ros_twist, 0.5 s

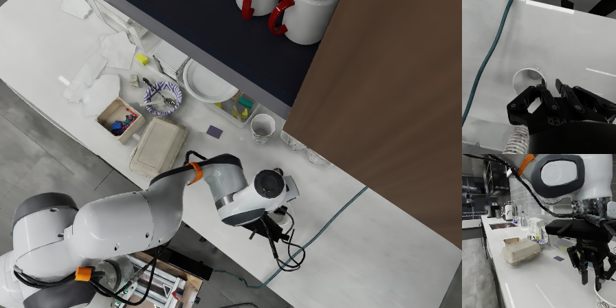R 420 -402 112, -1 -9 -100, 3 100 -9, 33. Camera 270 -346 1125, 26 11 -96, 39 -92 0

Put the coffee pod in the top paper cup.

twist: {linear: {x: 0.001, y: 0.000, z: 0.001}, angular: {x: 0.00, y: 0.00, z: 0.00}}
gripper: {position: 0.067}
